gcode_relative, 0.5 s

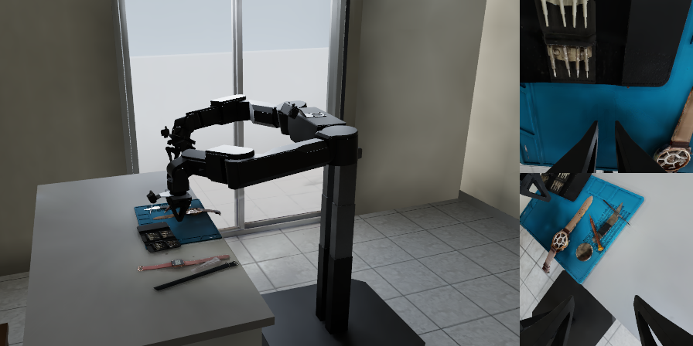R 567 -284 134, 29 60 -75, 60 -72 -35, 62. L 631 43 44, 2 0 -100, 13 -99 1, 16. Base. Camera 899 1686 805, -30 -89 -34, -95 32 0

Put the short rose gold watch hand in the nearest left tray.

T1 G91 G1 X0.0 Y0.0 Z0.0 A0.0 B0.0 C0.0 S62.3
T2 G91 G1 X10.2 Y-10.9 Z-4.1 A-0.2 B0.2 C0.5 S16.8
